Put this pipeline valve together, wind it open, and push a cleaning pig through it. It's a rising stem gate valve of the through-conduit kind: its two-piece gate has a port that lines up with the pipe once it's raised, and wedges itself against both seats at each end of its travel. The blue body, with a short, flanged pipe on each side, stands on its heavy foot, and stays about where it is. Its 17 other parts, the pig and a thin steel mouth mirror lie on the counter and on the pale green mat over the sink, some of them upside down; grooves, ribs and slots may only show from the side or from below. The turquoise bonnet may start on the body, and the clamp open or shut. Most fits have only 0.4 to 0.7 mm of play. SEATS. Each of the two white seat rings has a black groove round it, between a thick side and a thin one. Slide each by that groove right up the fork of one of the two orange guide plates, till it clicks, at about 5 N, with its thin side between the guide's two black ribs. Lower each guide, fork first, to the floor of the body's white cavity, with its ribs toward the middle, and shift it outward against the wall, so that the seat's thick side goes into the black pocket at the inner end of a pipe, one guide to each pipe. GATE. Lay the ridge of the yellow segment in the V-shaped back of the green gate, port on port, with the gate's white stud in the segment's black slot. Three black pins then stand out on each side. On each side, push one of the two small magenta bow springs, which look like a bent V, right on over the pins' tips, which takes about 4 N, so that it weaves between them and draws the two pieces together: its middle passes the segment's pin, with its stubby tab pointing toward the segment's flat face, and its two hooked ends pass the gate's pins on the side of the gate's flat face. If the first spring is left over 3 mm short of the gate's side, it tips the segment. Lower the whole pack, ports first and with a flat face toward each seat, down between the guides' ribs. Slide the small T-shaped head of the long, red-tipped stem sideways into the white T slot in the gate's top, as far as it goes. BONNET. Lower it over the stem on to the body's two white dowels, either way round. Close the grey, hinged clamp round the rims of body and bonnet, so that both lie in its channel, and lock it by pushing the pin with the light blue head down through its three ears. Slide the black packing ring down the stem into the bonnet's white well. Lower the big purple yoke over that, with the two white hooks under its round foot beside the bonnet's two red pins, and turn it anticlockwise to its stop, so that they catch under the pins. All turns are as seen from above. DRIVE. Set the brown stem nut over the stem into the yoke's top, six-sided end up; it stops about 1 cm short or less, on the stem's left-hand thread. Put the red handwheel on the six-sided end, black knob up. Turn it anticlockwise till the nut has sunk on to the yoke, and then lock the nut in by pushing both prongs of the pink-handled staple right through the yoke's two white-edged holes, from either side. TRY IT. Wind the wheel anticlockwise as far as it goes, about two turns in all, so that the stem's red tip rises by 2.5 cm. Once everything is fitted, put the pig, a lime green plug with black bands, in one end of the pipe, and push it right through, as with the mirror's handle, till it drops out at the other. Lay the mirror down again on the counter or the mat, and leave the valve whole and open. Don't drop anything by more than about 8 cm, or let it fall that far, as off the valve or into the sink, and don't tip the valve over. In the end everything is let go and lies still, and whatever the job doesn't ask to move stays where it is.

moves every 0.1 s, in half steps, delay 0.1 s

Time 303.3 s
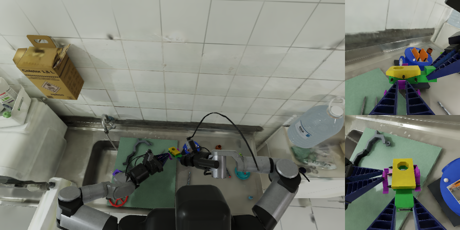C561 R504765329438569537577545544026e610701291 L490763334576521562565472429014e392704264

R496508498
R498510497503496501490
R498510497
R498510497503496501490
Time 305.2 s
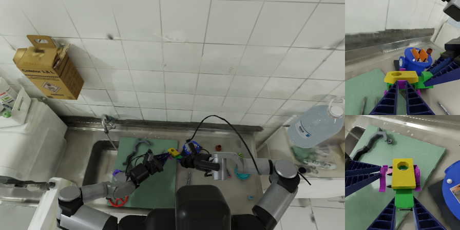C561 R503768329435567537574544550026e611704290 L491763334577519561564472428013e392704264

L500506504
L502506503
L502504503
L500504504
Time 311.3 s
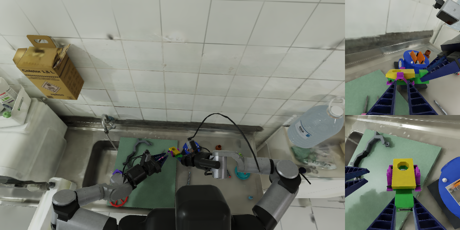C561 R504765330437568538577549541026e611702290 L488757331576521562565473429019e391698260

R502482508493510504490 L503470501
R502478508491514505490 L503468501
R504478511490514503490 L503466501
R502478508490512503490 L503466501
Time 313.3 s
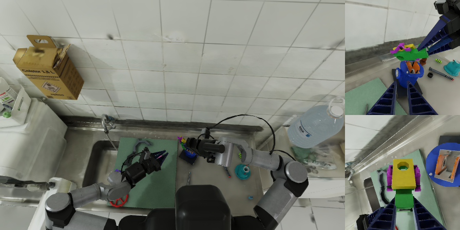C561 R512744339450576542566565462026e611692290 L488748332576520562565473429019e390692257

R508476509486520508490
R509474508483526510490
R506478510491518508490
R507480508488518507490
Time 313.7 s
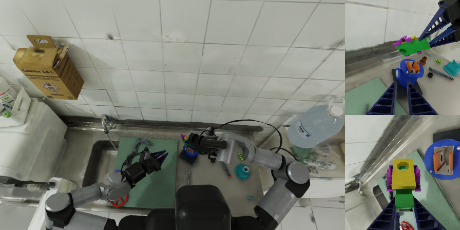C561 R514740341452577542556564447026e611691290 L488748332576520562565473429019e390692257

R509478508483528510490
R510472513482530513490e497500502
R510476510479530512490e498504504
R509482508479530512490
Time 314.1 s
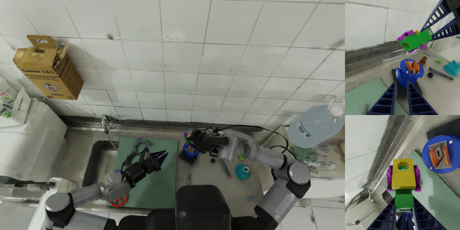C561 R517737343455580541538558428026e611690290 L488748332576520562565473429019e390692257

R508484507479530512490
R508484507480530514490
R508486507482530513490
R510492506481530511490
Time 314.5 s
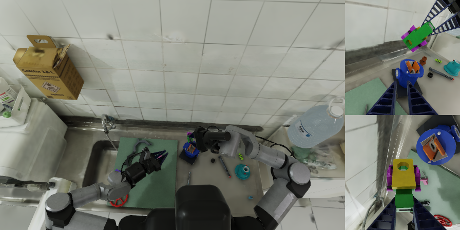C561 R519734344457582539516549414026e611689290 L488748332576520562565473429019e390692258

R509494504479530512490
R509500504479530512490
R509502504479530512490
R510508501479530512490
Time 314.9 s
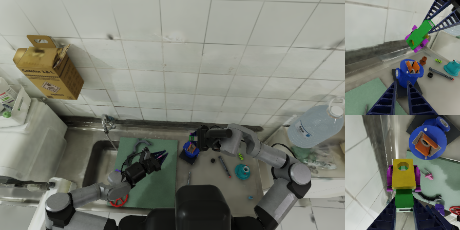C561 R521734345458584535492535407026e611689289 L488748332576520562565473429019e390692258

R510512501479530512490
R506516499479528512490
R504516500483524510490
R503512498486518508490
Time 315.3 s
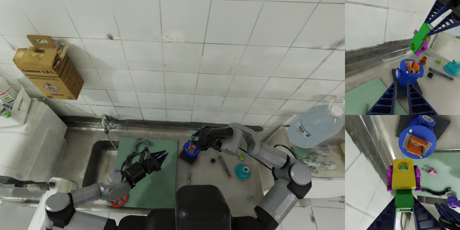C561 R523737345459585532471521407026e612690289 L488748332576520562565473429019e390692258

R502510499490514506490e503516501
R502510499491514508490e503516501
R499510498492512507490
R499508498493510504490
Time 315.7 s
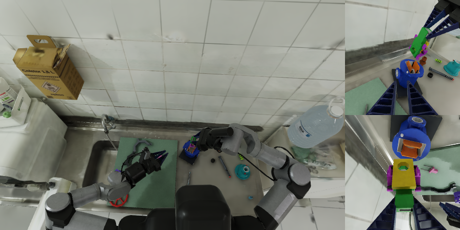C561 R523740345458586530460513409026e612692289 L488748332576520562565473429019e390692258

R499508498493510504490
R499508498495506503490
R499506498495504503490
R499506498495506503490
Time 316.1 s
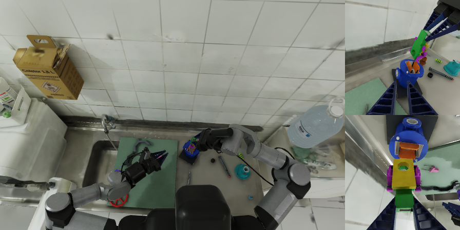C561 R524741344458586529456509411026e612693289 L488748332576520562565473429019e390692258

R497506499495506503490
R497506499497506502490
R497506499496506505490
R498508497496506505490
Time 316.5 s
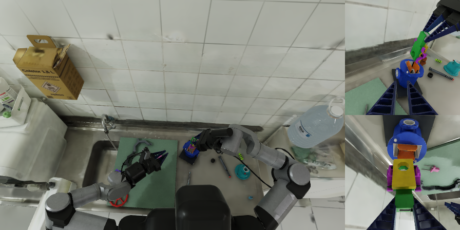C561 R523743344458586529452506413026e612693289 L488748332576520562565473429019e390692258

R500508496495506503490
R499506498497504502490
R499506498497506502490
R499506498495506503490
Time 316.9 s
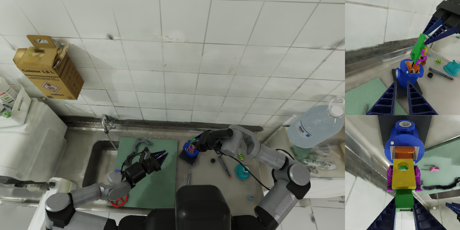C561 R524744344458586528448502415026e613694288 L488748332576520562565473429019e390692258

R499506498495504503490
hold
hold
R496500498
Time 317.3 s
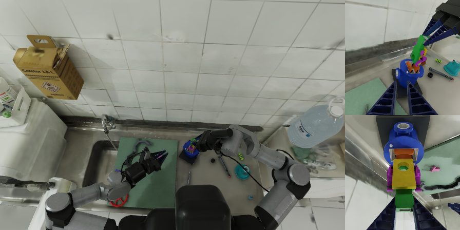C561 R524745344458586527446500416026e613694288 L488748332576520562565473429019e390692258

R496498498
hold
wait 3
R500506500
R500512500
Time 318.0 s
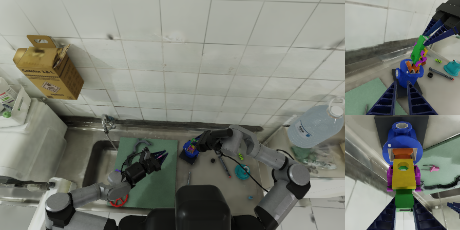C561 R524745344457586527446500416026e613694288 L488748332576520562565473429019e390692258

R502512499
R502512499
R501512502
R502514499
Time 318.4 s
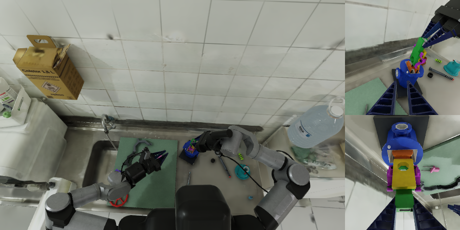C561 R524747344457586527446499416026e613695288 L488748332576520562565473429019e390692258

R500512500
R500512500
R500510500
R502506499
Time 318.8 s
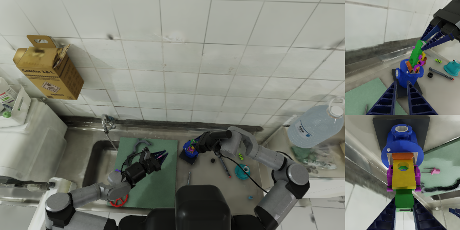C561 R524749344457586527446499416026e613696288 L488748332576520562565473429019e390692258

hold
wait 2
R501514502
R499522503
R499524498
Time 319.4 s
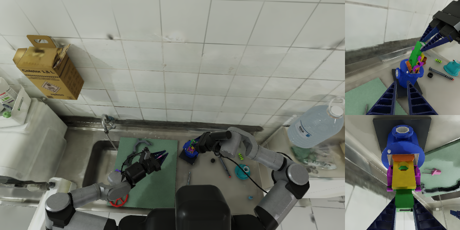C561 R524752344457586527446500416026e613697288 L488748332576520562565473429019e390692258

R497518499
R500514500
R500512500
R500512500
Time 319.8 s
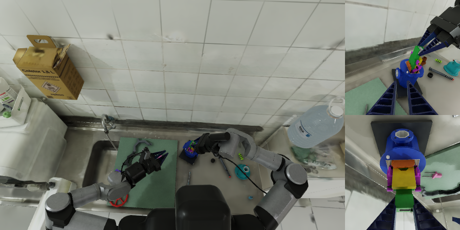C561 R523755344457586527446500416026e613698288 L488748332576520562565473429019e390692258

R499512498
R499512498
R500510500
R500506500
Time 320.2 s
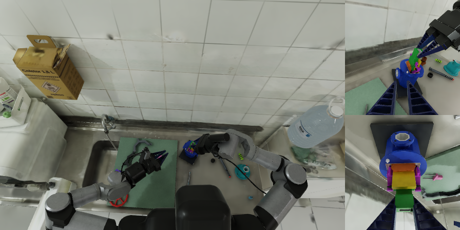C561 R523757344457586527446500416026e613699288 L488748332576520562565473429019e390692258

hold
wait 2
R500522500
R500538500
R499540498
